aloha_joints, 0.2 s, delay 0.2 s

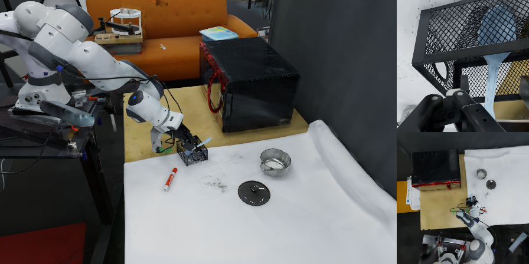R joints -53 71 34 -115 -5 206 -56, 635 -141 60, 63 14 -76, -21 98 0, 56. Camera 670 -1122 899, -2 79 -62, 100 2 0
[-0.923, 1.238, 0.589, -2.014, -0.095, 3.598, -0.973, 0.63]

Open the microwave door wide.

[-0.953, 0.952, 0.632, -2.261, -0.016, 3.578, -0.898, 0.63]
